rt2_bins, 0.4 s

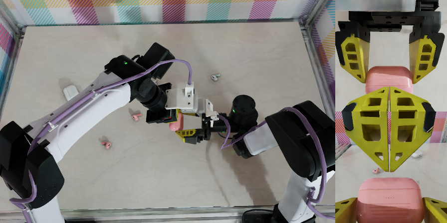R 289 -39 105, 9 99 -7, 100 -9 -1, 60. L 290 -23 149, -6 -48 -88, -100 8 2, 0. Camera -6 2 812, 42 -1 -91, -3 -100 -1

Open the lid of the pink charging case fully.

0 128 128 128 128 128 128 201 128 129 125 128 128 128 255
